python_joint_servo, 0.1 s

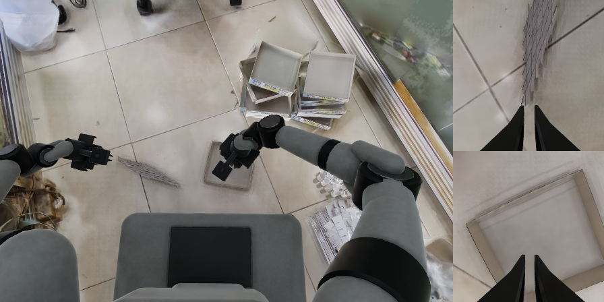R joints -46 29 -80 -76 -25 -14 -57, 351 -56 77, -23 14 -96, 56 83 -2, 9. L joints -17 61 -37 -70 -12 -38 -47, 362 335 83, 7 -50 -86, -96 20 -19, 10. Camera 123 -39 944, 30 1 -95, 2 -100 0
right.servo_j([-0.809, 0.502, -1.394, -1.321, -0.439, -0.246, -0.998])
right.gripper.move(0.009)
left.servo_j([-0.304, 1.071, -0.653, -1.229, -0.214, -0.669, -0.828])
left.gripper.move(0.010)

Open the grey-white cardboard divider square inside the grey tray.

right.servo_j([-0.782, 0.504, -1.396, -1.388, -0.336, -0.069, -1.001])
